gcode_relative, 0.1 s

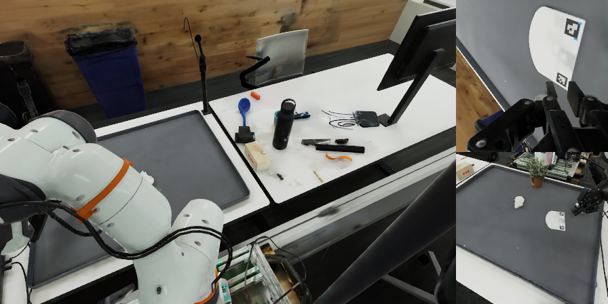R 507 345 71, 53 -57 -63, -20 63 -75, 20. Camera -209 6 879, 61 -29 -74, -42 -91 1

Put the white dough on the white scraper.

G91 G1 X-0.2 Y-11.5 Z6.6 A0.3 B0.4 C0.0 S24.0
